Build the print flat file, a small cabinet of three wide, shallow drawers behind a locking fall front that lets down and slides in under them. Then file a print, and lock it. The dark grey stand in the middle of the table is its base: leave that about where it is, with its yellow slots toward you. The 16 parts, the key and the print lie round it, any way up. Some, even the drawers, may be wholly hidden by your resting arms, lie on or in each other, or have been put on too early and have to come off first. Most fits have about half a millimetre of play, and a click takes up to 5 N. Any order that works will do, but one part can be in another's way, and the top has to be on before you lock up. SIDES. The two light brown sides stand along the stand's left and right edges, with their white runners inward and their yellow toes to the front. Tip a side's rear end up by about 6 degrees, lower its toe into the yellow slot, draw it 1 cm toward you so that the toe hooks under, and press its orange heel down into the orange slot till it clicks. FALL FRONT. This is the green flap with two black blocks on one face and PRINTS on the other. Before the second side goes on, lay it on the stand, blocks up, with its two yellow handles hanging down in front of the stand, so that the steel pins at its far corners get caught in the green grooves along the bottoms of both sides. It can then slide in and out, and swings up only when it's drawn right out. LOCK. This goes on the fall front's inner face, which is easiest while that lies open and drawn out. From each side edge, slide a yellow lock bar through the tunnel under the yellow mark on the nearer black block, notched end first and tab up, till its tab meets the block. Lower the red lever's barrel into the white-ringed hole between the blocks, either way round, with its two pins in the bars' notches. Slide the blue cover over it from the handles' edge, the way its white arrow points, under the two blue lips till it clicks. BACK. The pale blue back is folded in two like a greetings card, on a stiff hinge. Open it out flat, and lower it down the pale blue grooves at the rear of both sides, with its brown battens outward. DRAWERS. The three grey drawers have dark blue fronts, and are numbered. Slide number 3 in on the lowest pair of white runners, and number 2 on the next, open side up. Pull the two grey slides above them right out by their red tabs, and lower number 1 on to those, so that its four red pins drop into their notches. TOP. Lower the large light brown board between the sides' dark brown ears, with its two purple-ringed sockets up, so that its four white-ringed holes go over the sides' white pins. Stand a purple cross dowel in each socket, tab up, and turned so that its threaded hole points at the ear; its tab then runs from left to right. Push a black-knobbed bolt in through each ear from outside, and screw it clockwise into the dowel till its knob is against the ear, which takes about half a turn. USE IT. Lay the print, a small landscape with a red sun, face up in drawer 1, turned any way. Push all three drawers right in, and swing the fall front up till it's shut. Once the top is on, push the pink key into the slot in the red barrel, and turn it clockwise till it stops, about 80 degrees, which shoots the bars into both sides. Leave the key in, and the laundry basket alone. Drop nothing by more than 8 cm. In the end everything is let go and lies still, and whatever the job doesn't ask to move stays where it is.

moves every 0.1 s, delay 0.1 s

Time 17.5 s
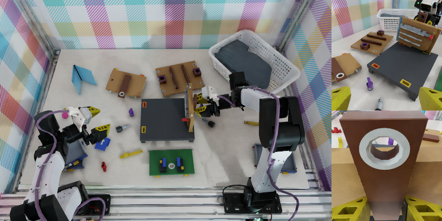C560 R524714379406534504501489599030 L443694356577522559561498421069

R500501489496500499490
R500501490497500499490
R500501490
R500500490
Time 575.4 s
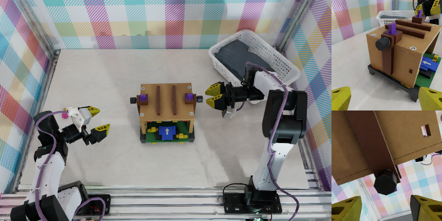C560 R534694378401515499496466406049 L443694356578521559561500421069

R504513493494498496500
R504513493494499496500
R504513494494499496500
R503512494495499497500
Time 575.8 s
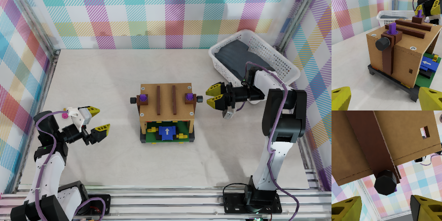C560 R535695377401516498496465406049 L443694356578521559561500421069

R502510495495499498500
R501507496496499499500
R500504497
R500501498
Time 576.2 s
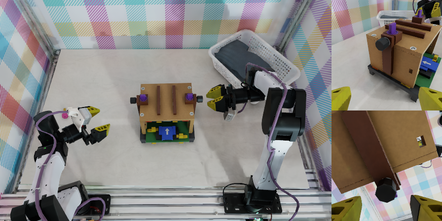C560 R535698376402518497496462408049 L443694356578521559561500421069

hold
hold
R501491486504503499492
R501483473507505498492
R500467457515507497500
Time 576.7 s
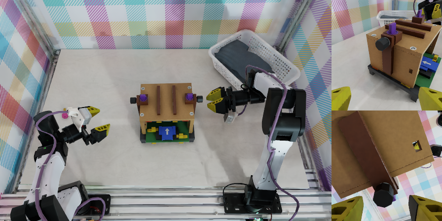C560 R535700371402518497495457410041 L443694356578521559561500421069

R499450453524507495500
R497451461527501485500
R496460473526496475500
R495475489523491466500
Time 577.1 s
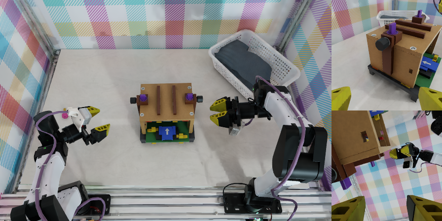C560 R535685355405529505488480403041 L443694356578521559561500421069

R494483495520488460500
R495486499519486457500
R499489501520485456500
R501493505520485456500
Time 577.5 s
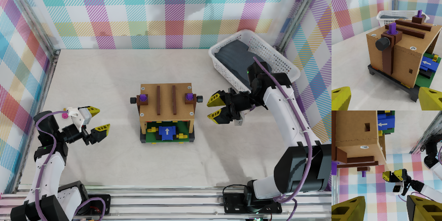C560 R530679353422563500501501400041 L443694356578521559561500421069

R504498509520485456500
R504500512523484456500
R505498514526483458500
R504495515529482459500
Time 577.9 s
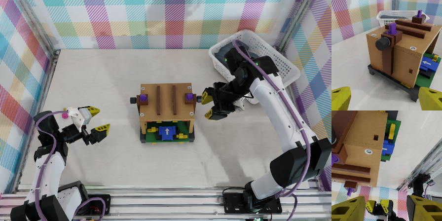C560 R528679353454589500525513404041 L443694356578521559561500421069

R504492517530482461500
R501491518532481462500
R500489519533480463500
R496488518534478465500
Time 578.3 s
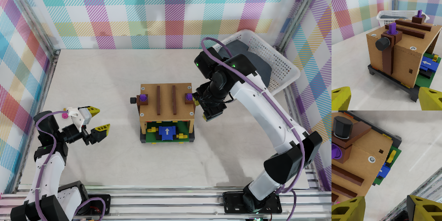C560 R526680352487598514554519418041 L443694356578521559561500421069

R493485519534477466500
R488484518535475468500
R484484516534474469500
R479486513534473470500
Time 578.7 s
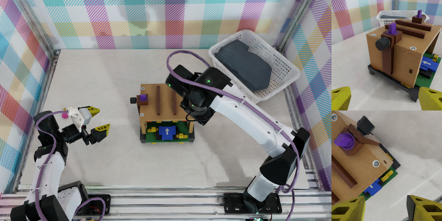C560 R522680351511592537581513443041 L443694356578521559561500421069

R474488511534472471500
R469490509535471472500
R464490509536471475500
R462495507537471477500
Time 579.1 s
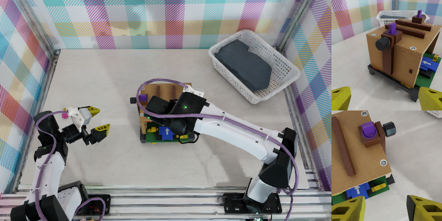C560 R516683348522576562597492476041 L443694356578521559561500421069

R460500504538472479500
R466517502536477488500
R471529501533481499500
R482538502526490512500
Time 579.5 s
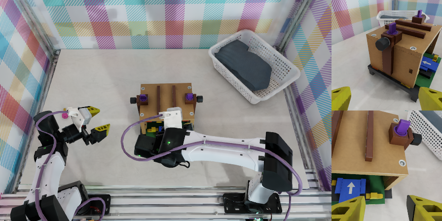C560 R512698345519554582593465502041 L443694356578521559561500421069

R486535503521495525500
R486533504518499533500
R486536502515501535500
R483533501514501535500
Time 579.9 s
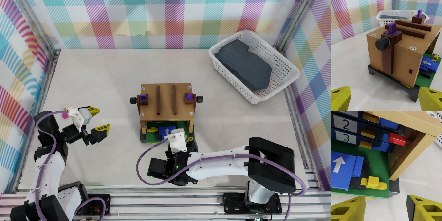C560 R517720343512548587595469504041 L443694356578521559561500421069

R481532501513502534500
R481524502512502531500
R481515503511503529500
R478497505510503526500
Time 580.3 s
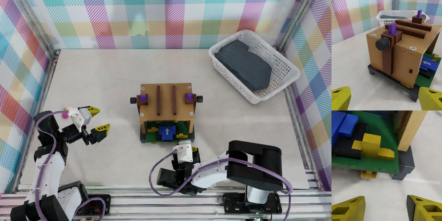C560 R519736342506547588598481504041 L443694356578521559561500421069

R478488505510502522500
R481482505509502519500
R485483504509502515500
R488484503508502513500
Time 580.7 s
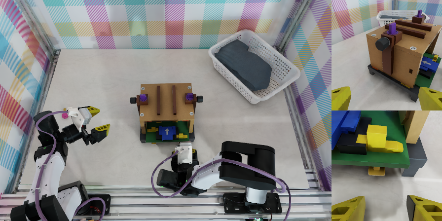C560 R516737342502546589599490503041 L443694356578521559561500421069

R488484503508502512500
R490486503507502511500
R492488503506502509500
R494491503504501507500
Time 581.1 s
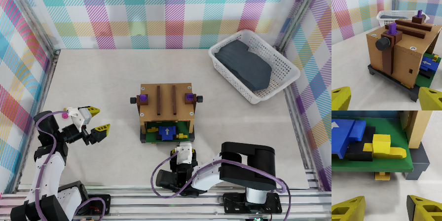C560 R514735343500542591600496502041 L443694356578521559561500421069

R496494502502501504500
R498497501
R499498500
hold
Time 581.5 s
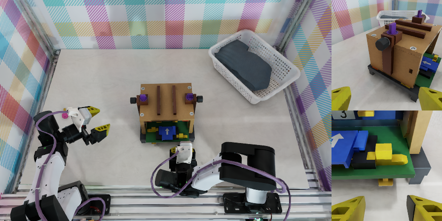C560 R514734343500540592600499501041 L443694356578521559561500421069

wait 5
R498501506
R498503511500499501500
R498504514
R498506514
R499509510
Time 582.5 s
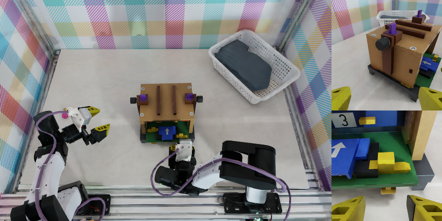C560 R513732346500538593600502500041 L443694356578521559561500421069

R499512507498497498500
R500515507497497497500
R501516509497497497500
R501517511497498498500
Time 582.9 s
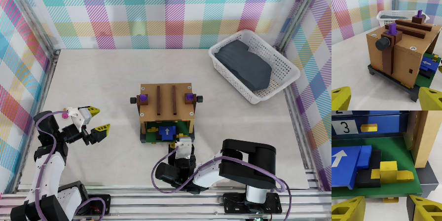C560 R512732347498537593600502501041 L443694356578521559561500421069

R501517511497499498500
R500517511496499499500
R501516511496500500500
R500516511495500501500
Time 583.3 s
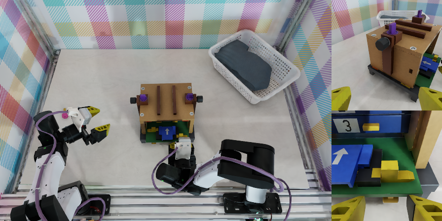C560 R512732347498536593600500503041 L443694356578521559561500421069

R500516511495500501500
R500516511495500501500
R500516511495500501500
R500516511495500501500
R500516511495500501500
R501516511495500501500
R501516511495500501500
R500516511495500501500
R500516511495500501500
R500516511495500501500
R500516511495500501495
R500516511495500501495
R500516511495500501490
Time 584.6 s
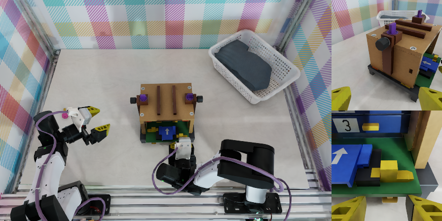C560 R513732347498535594600499502037 L443694356578521559561500421069

R499515511495500502490
R497515511495500502490
R496515511494500503490
R494514510494499503490
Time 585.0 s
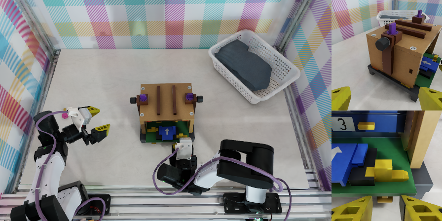C560 R514732347499534594600497502022 L443694356578521559561500421069

R495514509494499504490
R495513508494499504490
R494513508494499504492
R493512508495499505494
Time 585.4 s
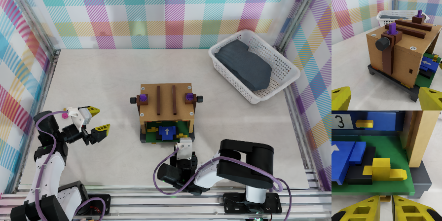C560 R514733347500535594600496502007 L443694356578521559561500421069

R494511506495499505495
R494510505495499505500
R494509505496500505500
R495508505497500504500
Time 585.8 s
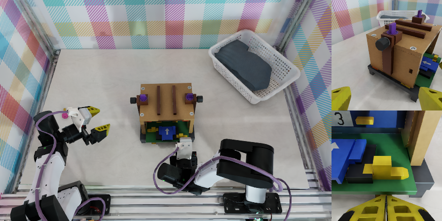C560 R514734348499538593600498502000 L443694356578521559561500421069

R496507504498500503500
R496507504498500503500
R496506504498500503500
R496506503
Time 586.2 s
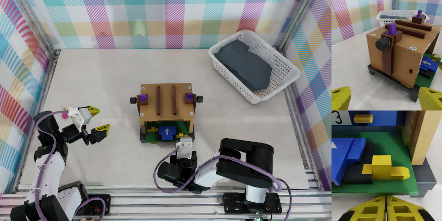C560 R514734348498538592600499502000 L443694356578521559561500421069

R496505503
R497504503
R497503502
R497503502
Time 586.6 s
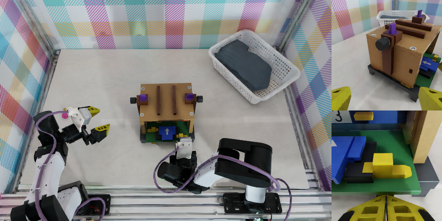C560 R514735348498538592600500502000 L443694356578521559561500421069

R498503503
R498503502
R498503502
R498503502
R498503502
R498503502
R497503502
R498503502
R498502500499500501540
R498501497499500501540
R502501496499501499524
R507501493499501497500
R507500491499500496500
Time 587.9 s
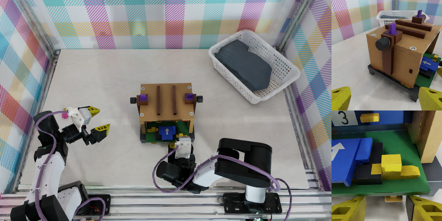C560 R512735348496539592600505502040 L443694356578521559561500421069

R506499490500500495500
R506498492500500495500
R505496493501500495500
R505496495501500496500
